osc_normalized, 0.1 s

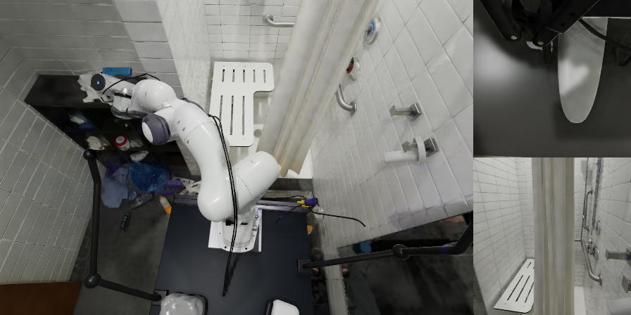R 637 616 448, 59 3 -80, -6 100 0, 68. Camera -223 -5 1390, 46 3 -89, 6 -100 0

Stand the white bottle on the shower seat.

[0.000, -0.001, 0.002, 0.000, 0.000, 0.000, -0.55]
